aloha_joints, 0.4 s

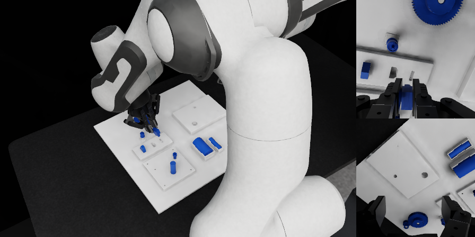R joints 13 -5 13 -141 18 151 92, 467 0 217, 17 24 -96, -82 57 -1, 60. L joints -10 18 11 -128 -23 134 -44, 502 218 82, -15 -22 -96, 31 -94 17, 11. Camera -178 507 884, 60 -34 -73, -51 -86 -2
[-0.180, 0.310, 0.192, -2.240, -0.408, 2.346, -0.761, 0.13, 0.235, -0.092, 0.232, -2.468, 0.310, 2.628, 1.606, 0.70]

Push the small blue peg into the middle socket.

[-0.167, 0.329, 0.172, -2.281, -0.391, 2.443, -0.596, 0.00, 0.233, -0.122, 0.231, -2.488, 0.336, 2.607, 1.565, 0.70]
